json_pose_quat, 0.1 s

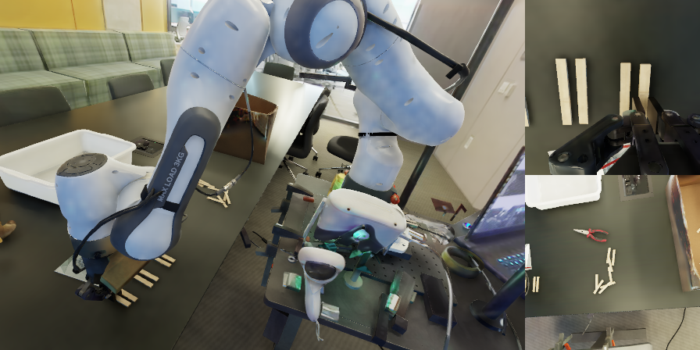R 456 427 21, 0 0 -100, 0 100 0, 9. Camera 89 662 599, 25 -82 -51, -91 -38 16
{"arm": {"position": [0.456, 0.427, 0.021], "rotation": [0.002, -0.002, -1.000, 0.002], "gripper": 0.009}}

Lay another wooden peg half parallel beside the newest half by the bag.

{"arm": {"position": [0.455, 0.426, 0.023], "rotation": [0.002, -0.001, -1.000, 0.002], "gripper": 0.000}}
